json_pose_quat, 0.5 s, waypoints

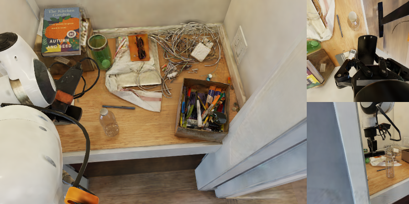R 560 213 233, -2 0 -100, -98 19 1, 63. Camera 235 -110 943, 46 1 -89, 1 -100 0
{"arm": {"position": [0.560, 0.213, 0.233], "rotation": [0.006, 0.637, -0.771, -0.005], "gripper": 0.063}}

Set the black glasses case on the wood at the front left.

{"arm": {"position": [0.558, 0.227, 0.063], "rotation": [0.002, 0.702, -0.713, 0.000], "gripper": 0.023}}
